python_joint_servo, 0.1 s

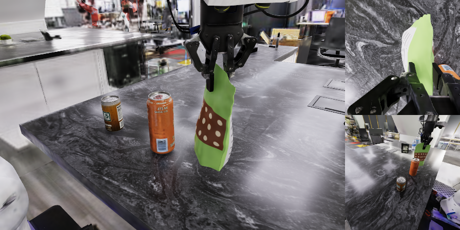R joints 5 -25 -21 -126 -9 102 -66, 410 -149 214, -1 0 -100, -78 62 0, 27. Camera 14 -382 372, 66 60 -45, 66 -75 -3
arm.servo_j([0.088, -0.429, -0.369, -2.191, -0.150, 1.786, -1.146])
arm.gripper.move(0.027)

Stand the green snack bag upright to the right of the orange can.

arm.servo_j([0.053, -0.454, -0.388, -2.227, -0.161, 1.808, -1.113])
arm.gripper.move(0.000)
